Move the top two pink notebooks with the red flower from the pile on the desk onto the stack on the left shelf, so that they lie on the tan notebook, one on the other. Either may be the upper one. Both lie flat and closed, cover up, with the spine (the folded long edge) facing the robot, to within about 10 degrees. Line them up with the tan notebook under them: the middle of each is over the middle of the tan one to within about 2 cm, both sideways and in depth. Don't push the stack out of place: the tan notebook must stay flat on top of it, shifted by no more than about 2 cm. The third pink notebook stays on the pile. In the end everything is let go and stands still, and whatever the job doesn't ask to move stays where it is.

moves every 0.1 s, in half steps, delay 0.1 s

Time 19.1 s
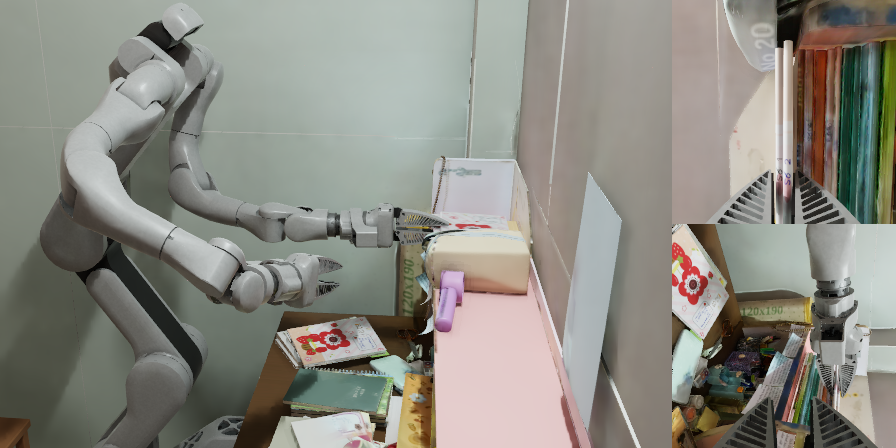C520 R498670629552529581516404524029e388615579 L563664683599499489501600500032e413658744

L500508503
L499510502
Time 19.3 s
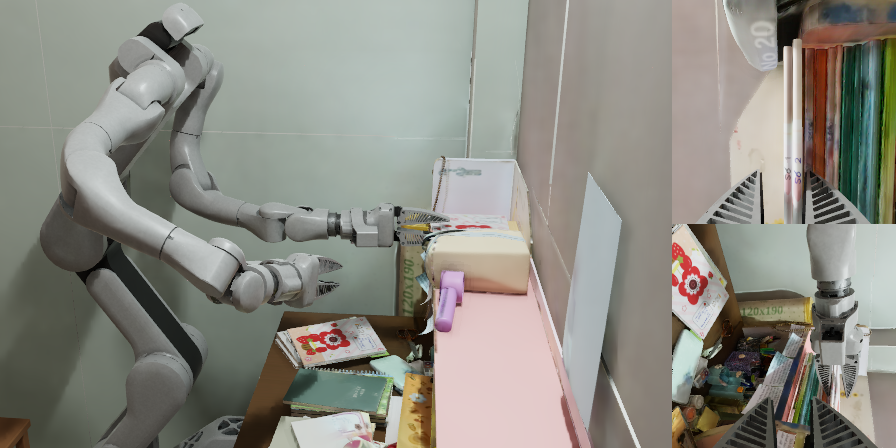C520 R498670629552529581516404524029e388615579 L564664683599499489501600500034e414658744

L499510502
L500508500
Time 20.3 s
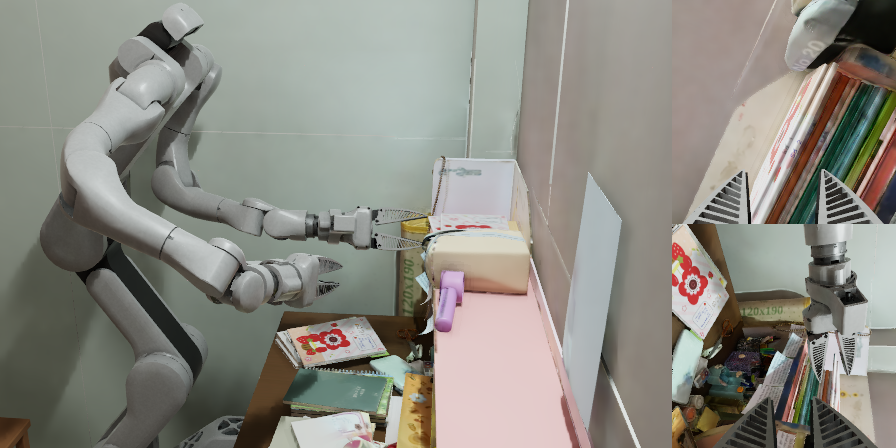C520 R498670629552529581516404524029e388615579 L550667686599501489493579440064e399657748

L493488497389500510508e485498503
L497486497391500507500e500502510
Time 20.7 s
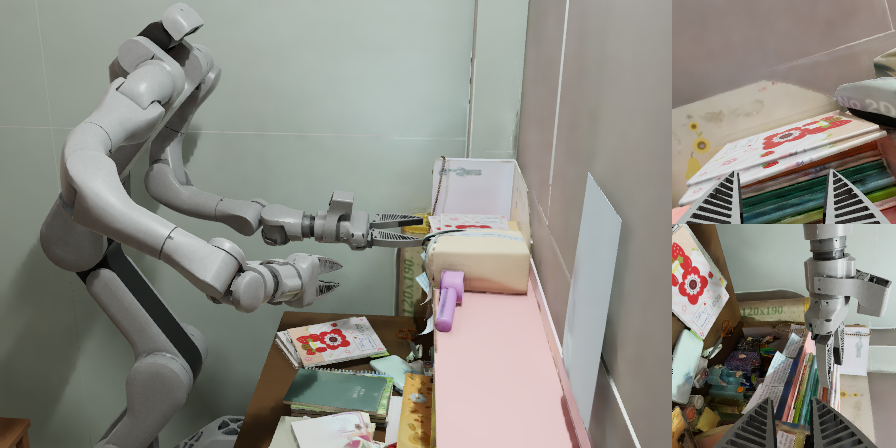C520 R498670629552529581516404524029e388615579 L549666686599500489489516402070e396657747

L501494498465500502500e509502505
L500496497490500500500e511504514
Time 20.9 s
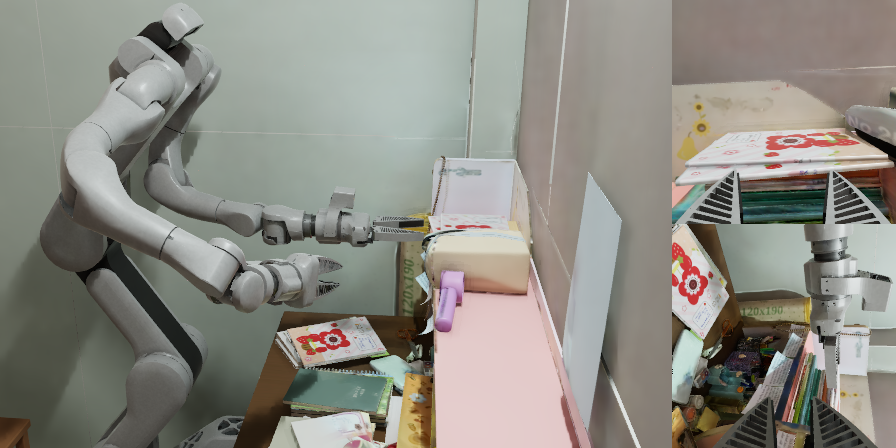C520 R498670629552529581516404524029e388615579 L549666685599500489489500401070e396657747

L502496501
hold
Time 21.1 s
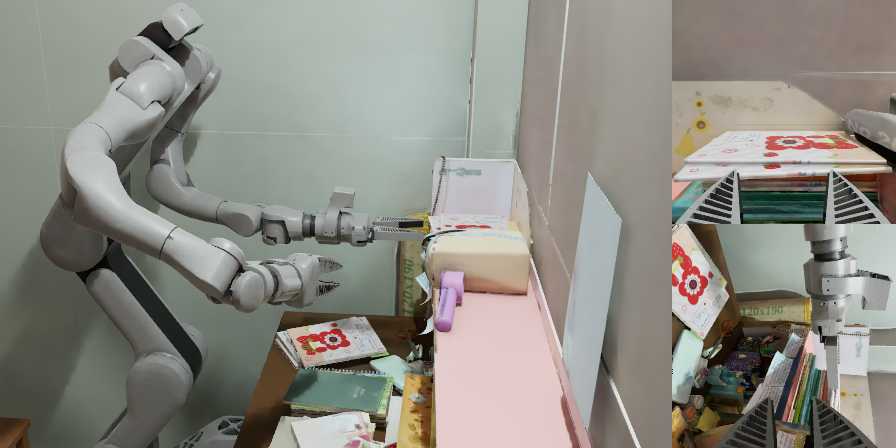C520 R498670629552529581516404524029e388615579 L549666685599499489489500401070e397657748

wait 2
L513498500
L527498499
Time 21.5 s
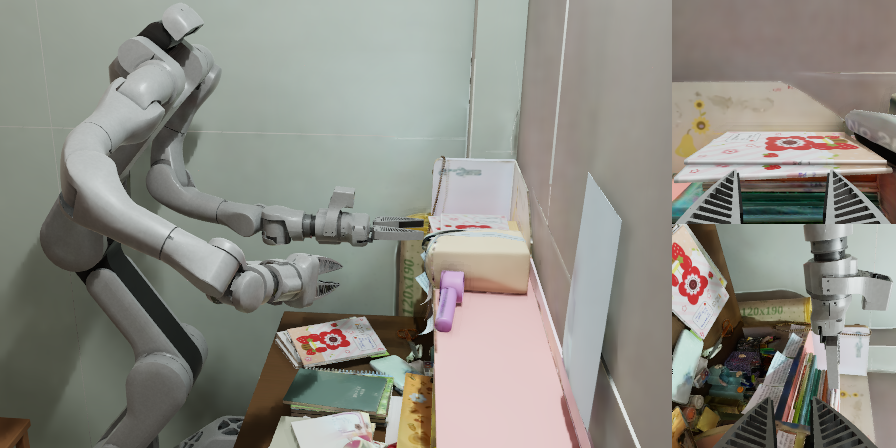C520 R498670629552529581516404524029e388615579 L550666685599499489489500401070e398657748

L538498497e550510515
L542498496e559510519
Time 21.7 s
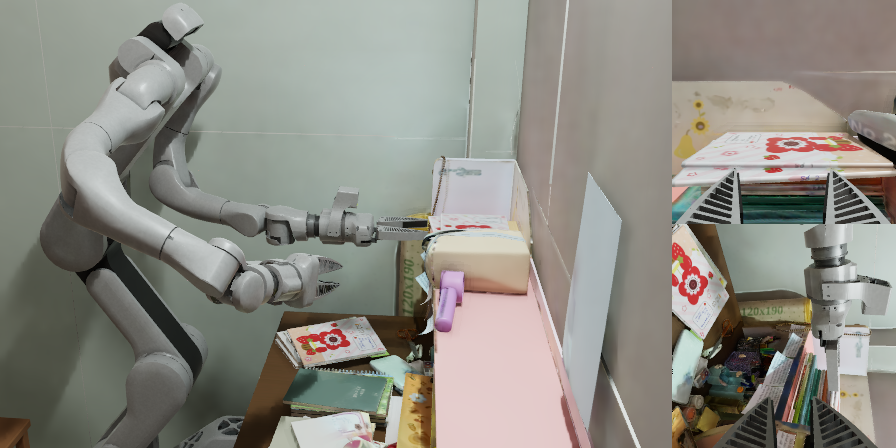C520 R498670629552529581516404524029e388615579 L553666685599500489489499401070e402658749

L545496498
L544496497
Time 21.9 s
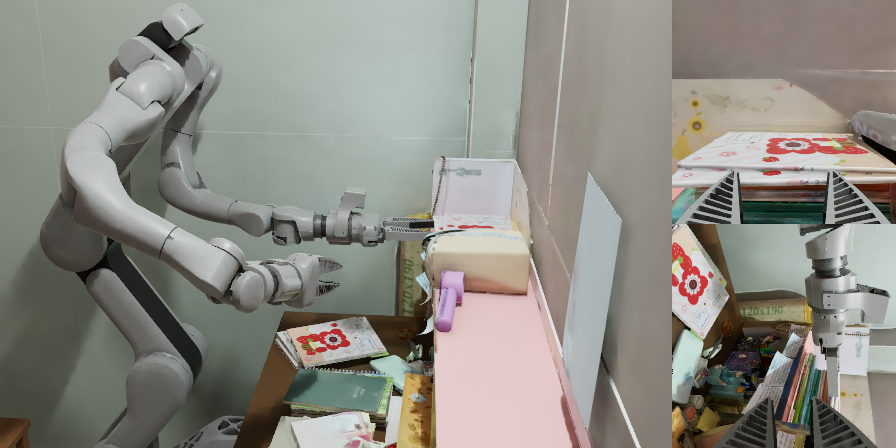C520 R498670629552529581516404524029e388615579 L557666685599500489489500401070e407659750

L538496497
L532496495e545502511
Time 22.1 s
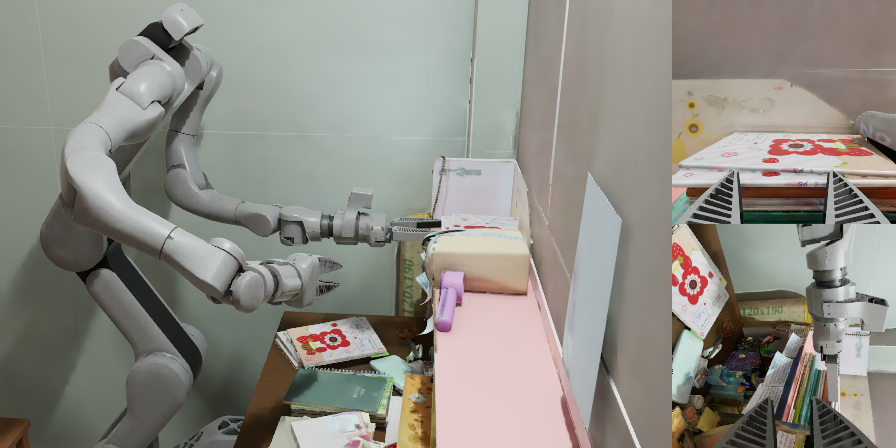C520 R498670629552529581516404524029e388615579 L561666685599499489489500401070e411659750

L524498496e543502517
L520498501
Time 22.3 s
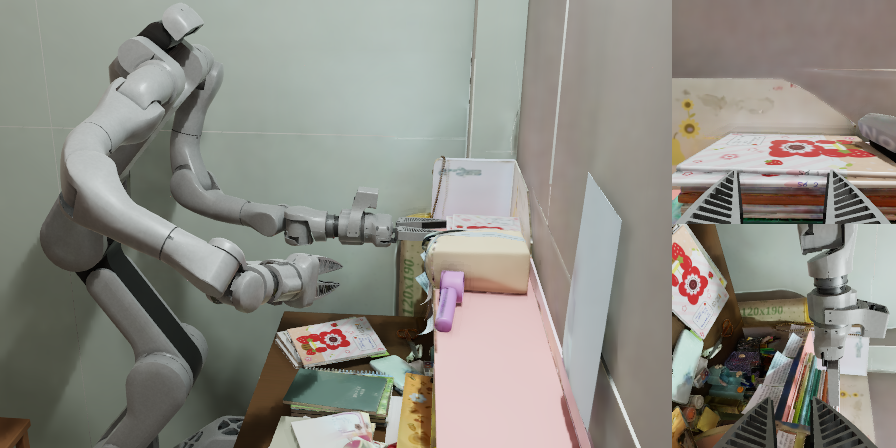C520 R498670629552529581516404524029e388615579 L564666684599500489489499401070e414659751

L512498502
L504498501
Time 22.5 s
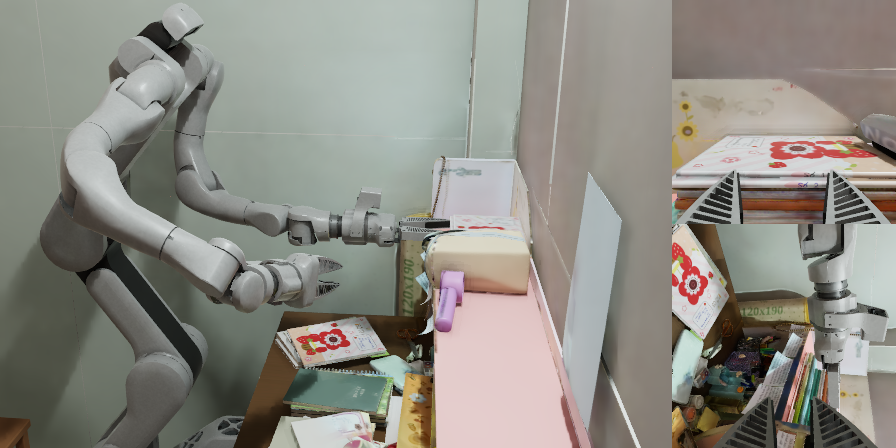C520 R498670629552529581516404524029e388615579 L565665684599499489489500401070e416659751

hold
hold
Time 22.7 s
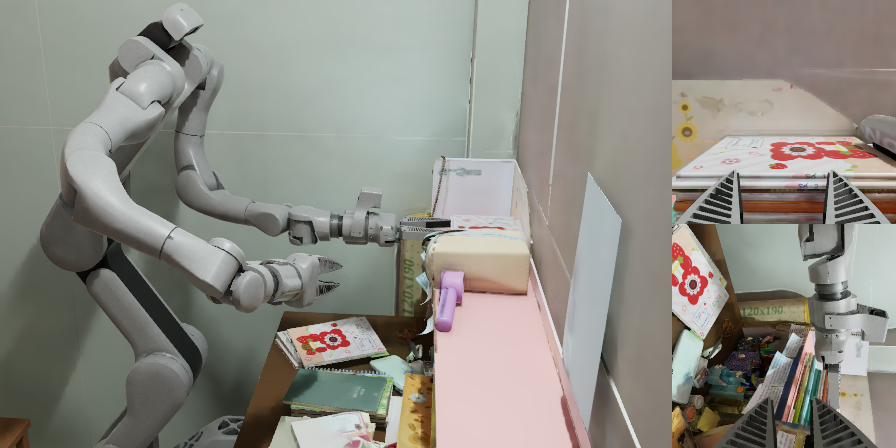C520 R498670629552529581516404524029e388615579 L565665684599499489489500401070e416659751

L479500504
L457500506
L430488520502508507500
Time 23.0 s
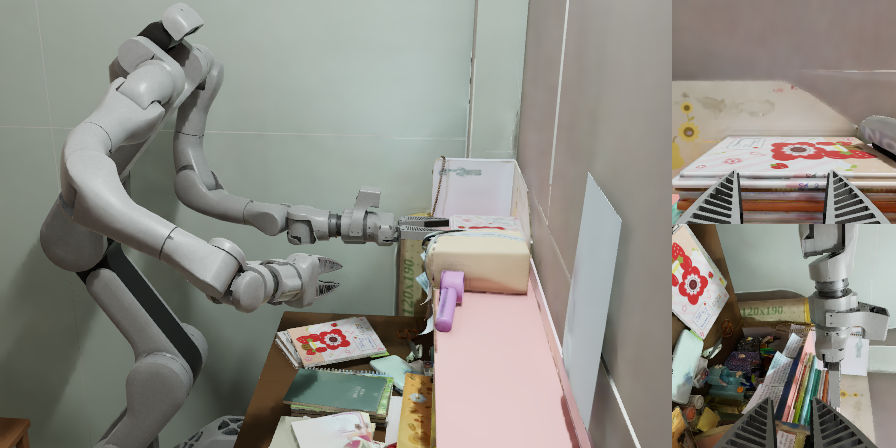C520 R498670629552529581516404524029e388615579 L561665685599499489489500401070e412659753

L418474534503514513500
L427478536501514514500
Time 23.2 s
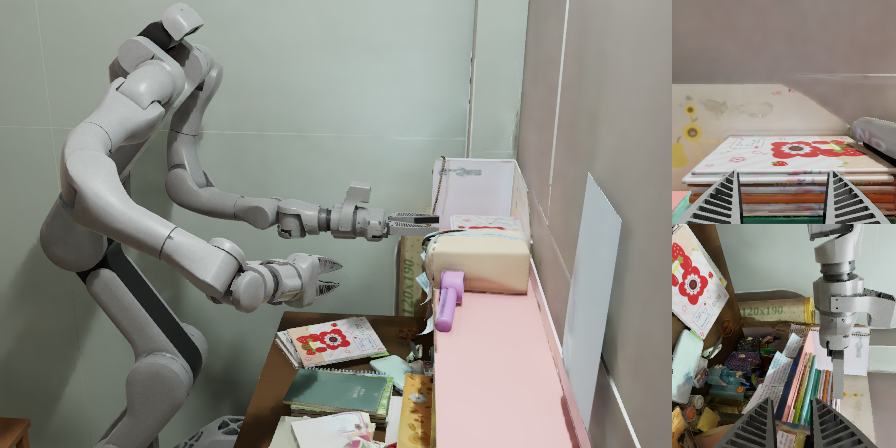C520 R498670629552529581516404524029e388615579 L554661688599503484484500401070e405659757

L443486529503512513500
L470494515502506507500
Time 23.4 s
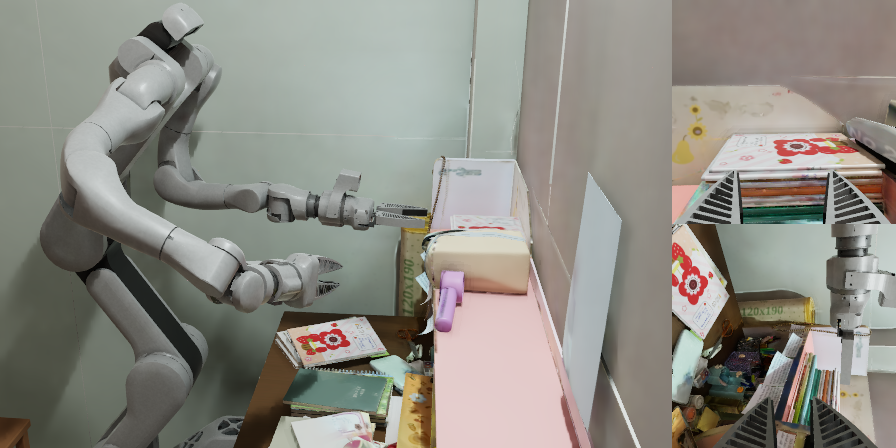C520 R498670629552529581516404524029e388615579 L548660691598507480480500402070e399658761

L489500507
hold
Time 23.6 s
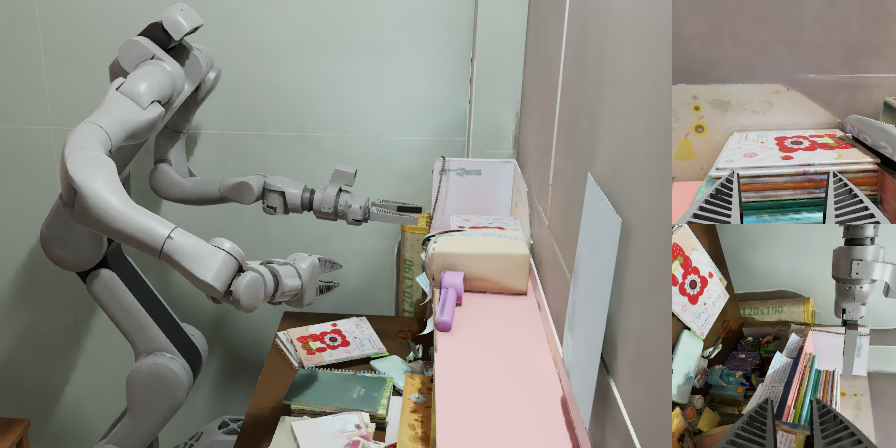C520 R498670629552529581516404524029e388615579 L547660691597508479479500402070e397658763

hold
hold
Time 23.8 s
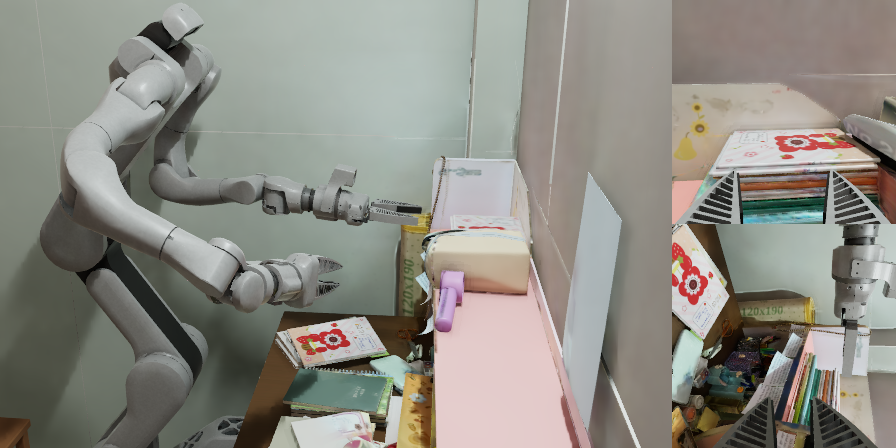C520 R498670629552529581516404524029e388615579 L547660691597508479479500402070e397658763

hold
hold
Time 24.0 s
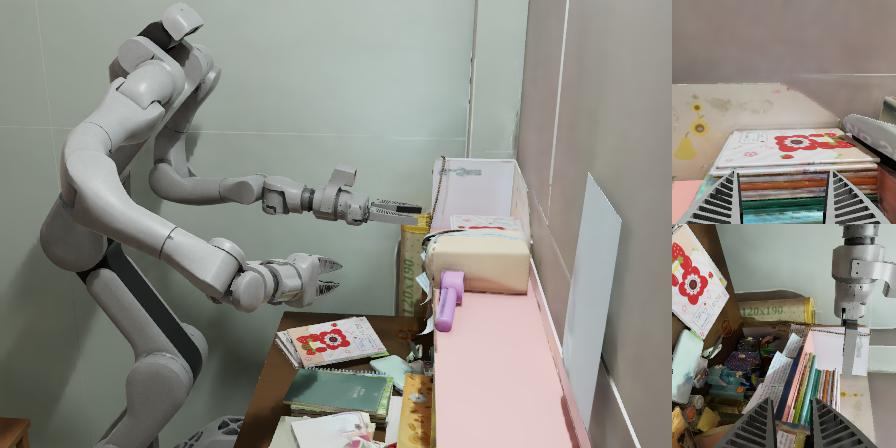C520 R498670629552529581516404524029e388615579 L547660691597508479479500402070e397658763

hold
hold
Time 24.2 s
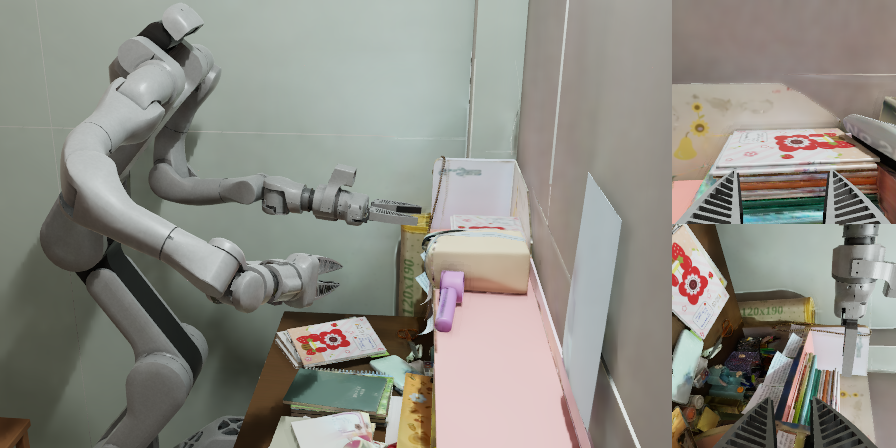C520 R498670629552529581516404524029e388615579 L547660691597508479479500402070e397658763

hold
hold
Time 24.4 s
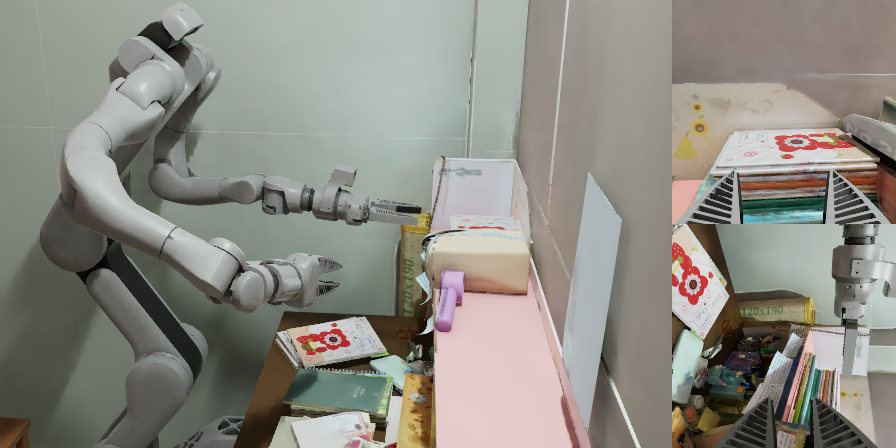C520 R498670629552529581516404524029e388615579 L547660691597508479479500402070e397658763

hold
hold
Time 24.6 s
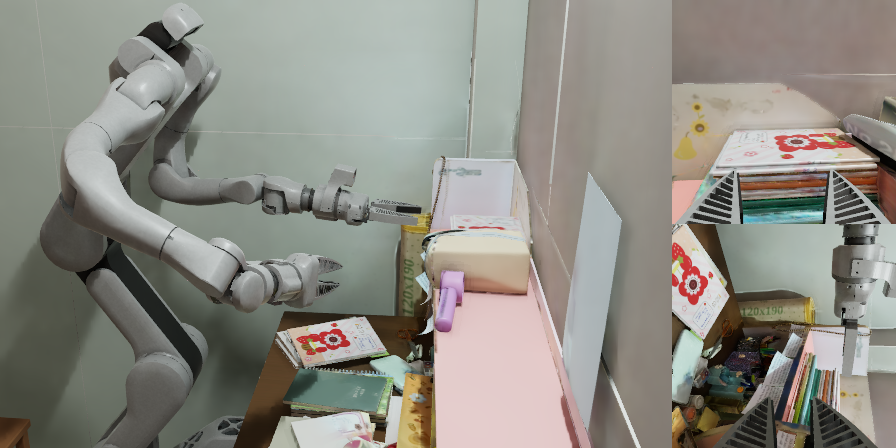C520 R498670629552529581516404524029e388615579 L547660691597508479479500402070e397658763

hold
hold
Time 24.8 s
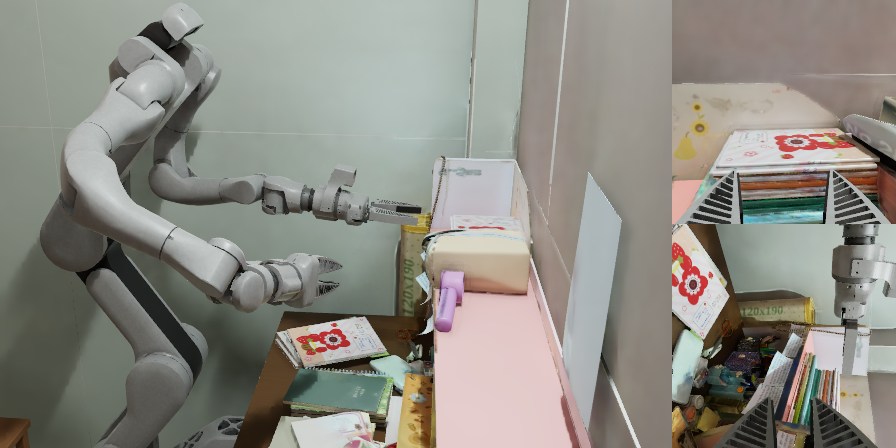C520 R498670629552529581516404524029e388615579 L547660691597508479479500402070e397658763

done
